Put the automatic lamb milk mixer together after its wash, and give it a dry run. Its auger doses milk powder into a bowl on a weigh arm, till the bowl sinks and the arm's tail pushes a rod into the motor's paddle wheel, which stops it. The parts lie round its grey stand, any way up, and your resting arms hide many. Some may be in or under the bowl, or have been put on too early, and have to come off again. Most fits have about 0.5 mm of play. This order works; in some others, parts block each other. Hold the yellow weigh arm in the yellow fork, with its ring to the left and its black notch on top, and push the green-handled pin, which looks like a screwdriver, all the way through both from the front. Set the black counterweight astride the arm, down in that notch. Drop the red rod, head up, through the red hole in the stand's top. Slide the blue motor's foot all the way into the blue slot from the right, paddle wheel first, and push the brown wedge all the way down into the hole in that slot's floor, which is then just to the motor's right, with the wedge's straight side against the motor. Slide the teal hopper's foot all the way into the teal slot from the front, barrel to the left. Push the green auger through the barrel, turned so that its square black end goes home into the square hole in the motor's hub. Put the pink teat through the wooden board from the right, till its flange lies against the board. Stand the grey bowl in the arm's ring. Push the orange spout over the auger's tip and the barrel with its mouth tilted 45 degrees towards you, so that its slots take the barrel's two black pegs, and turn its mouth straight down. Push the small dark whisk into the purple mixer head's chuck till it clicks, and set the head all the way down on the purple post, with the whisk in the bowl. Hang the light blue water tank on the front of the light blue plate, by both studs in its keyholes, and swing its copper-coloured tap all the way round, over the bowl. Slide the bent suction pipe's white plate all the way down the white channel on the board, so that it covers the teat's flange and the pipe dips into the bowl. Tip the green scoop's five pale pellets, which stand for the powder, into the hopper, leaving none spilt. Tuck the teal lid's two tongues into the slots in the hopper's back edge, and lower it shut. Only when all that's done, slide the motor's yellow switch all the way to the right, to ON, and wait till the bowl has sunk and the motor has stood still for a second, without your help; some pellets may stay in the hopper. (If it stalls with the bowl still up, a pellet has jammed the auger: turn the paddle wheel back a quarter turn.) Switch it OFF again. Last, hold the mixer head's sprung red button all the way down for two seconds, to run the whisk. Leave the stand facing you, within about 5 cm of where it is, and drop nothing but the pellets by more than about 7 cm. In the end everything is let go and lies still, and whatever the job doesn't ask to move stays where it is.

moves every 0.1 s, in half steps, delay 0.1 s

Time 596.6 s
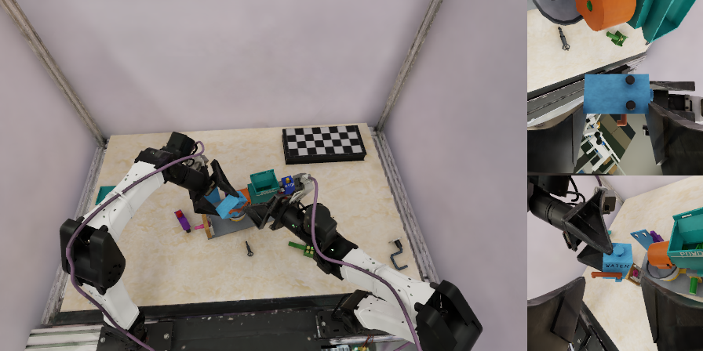C556 R494685352427505568553566552074 L475692358570571505564434539076

L523462501512506484490
L517470501509506487490
L508480500506502492490
L502484499
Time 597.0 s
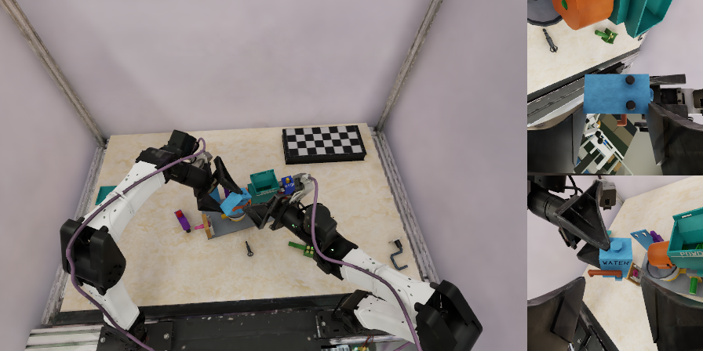C556 R494685352427505568553566552074 L478689358575566505561428534076

L498490499
L497492497
L497494497
L497494497
